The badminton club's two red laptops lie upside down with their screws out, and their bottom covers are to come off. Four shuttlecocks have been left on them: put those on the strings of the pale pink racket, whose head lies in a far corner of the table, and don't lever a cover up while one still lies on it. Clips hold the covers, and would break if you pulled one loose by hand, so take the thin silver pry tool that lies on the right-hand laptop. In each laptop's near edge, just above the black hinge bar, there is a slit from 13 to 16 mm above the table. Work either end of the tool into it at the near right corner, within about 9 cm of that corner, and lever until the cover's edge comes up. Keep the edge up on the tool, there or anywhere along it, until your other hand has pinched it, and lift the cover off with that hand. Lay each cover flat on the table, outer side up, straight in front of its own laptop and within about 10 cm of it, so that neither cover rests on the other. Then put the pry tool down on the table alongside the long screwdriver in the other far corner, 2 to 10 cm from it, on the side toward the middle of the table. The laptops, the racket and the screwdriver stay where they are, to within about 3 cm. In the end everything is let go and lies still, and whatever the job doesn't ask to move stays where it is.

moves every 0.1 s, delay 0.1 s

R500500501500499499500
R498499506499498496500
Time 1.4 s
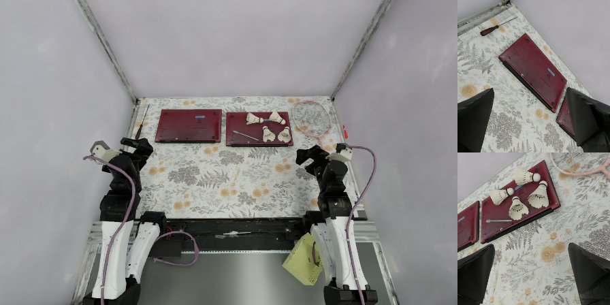C559 R574691362503527596584551483087 L414667356462521590567439543088

R496499512498495493500
R494497521498492487500
R491491530500489482500
R487483539504485478500
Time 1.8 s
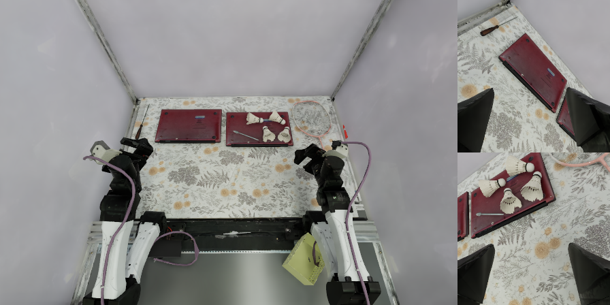C559 R573698366501538593588543482087 L414667356462521590567439543088

R484479547507482474500
R482481553508480471500
R478484558509478470500
R474489561511476469500
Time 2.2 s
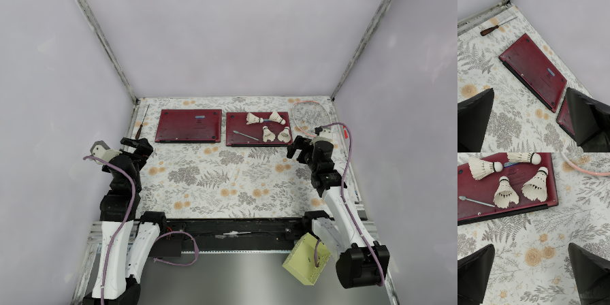C559 R567703379492546589598521498087 L414667356462521590567439543088

R471494562512476469500
R468497562514475469500
R466501560514475470500
R466503557515476472500
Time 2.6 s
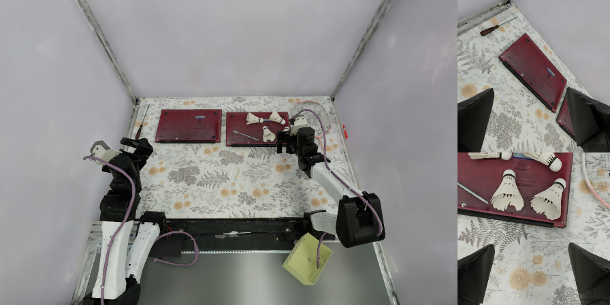C559 R558713394484551585597493523087 L414667356462521590567439543088

R466505551515478474500
R468504546515480478500
R471501539514482481500
R477495533514486485500
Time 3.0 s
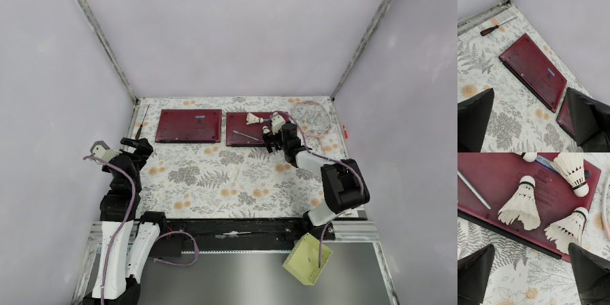C559 R549724404477553581586472543087 L414667356462521590567439543088

R483487527513490490500
R488480521512493495500
R493477517511496498500
R494477515509498499500
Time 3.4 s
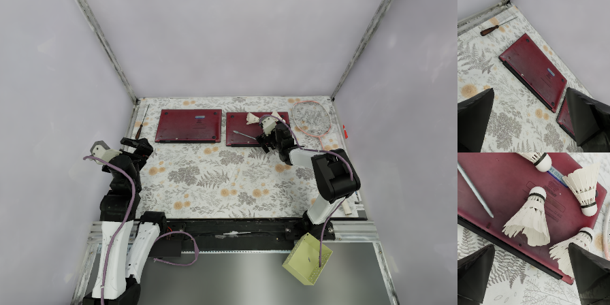C559 R546726407475552582580463548087 L414667356462521590567439543088

R495479513508498500500
R495480512507499500500
R495481511507499500500
R495483510506499501500
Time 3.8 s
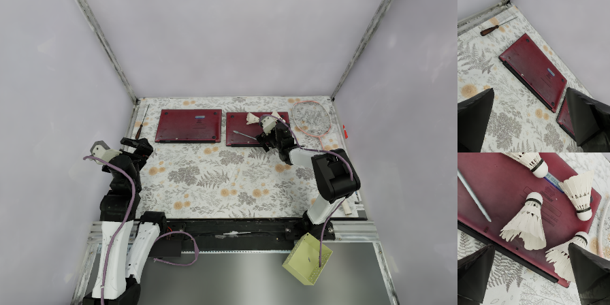C559 R546724409475549583579461547087 L414667356462521590567439543088

R496488506504499501500
R498494502
R499498500
hold
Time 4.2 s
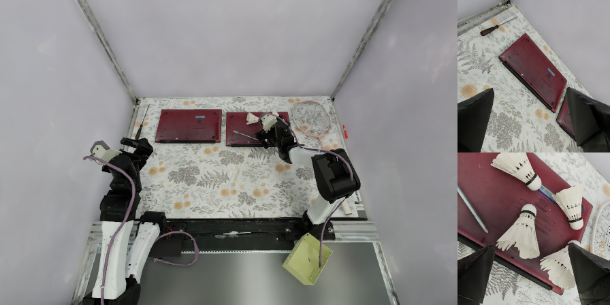C559 R545721411474546585579460546087 L414667356462521590567439543088

hold
R498507500500501500500
R497514501
R497514501
R500521501499503500500
R503522500498503500500
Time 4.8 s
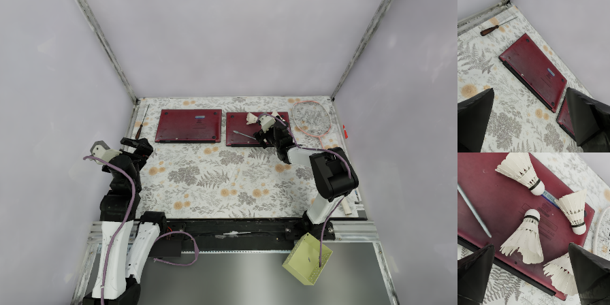C559 R543722412472545585578459547087 L414667356462521590567439543088

R503523500499503499500
R504523498498503499500
R504521497498503499500
R505521496497503499500
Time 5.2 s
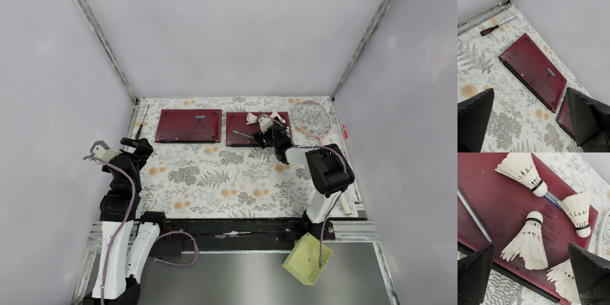C559 R542725413473544586579459546087 L414667356462521590567439543088

R506522495497503499500
R506524495496503499500
R506523494496503499500
R506521493496503499500
